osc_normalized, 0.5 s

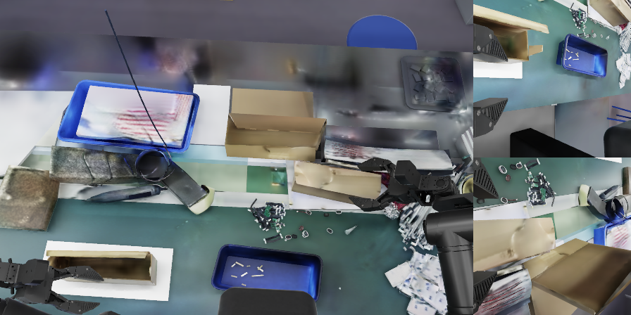R 492 -275 142, 25 70 -67, 96 -29 6, 94. L 155 378 192, 1 -72 -70, -100 -1 0, 50. Camera 41 44 1284, 41 1 -91, 5 -100 1

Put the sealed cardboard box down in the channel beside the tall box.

[0.078, 0.044, -0.026, -0.016, 0.008, 0.161, -0.73, 0.000, 0.000, -0.002, 0.000, 0.000, 0.004, 0.06]
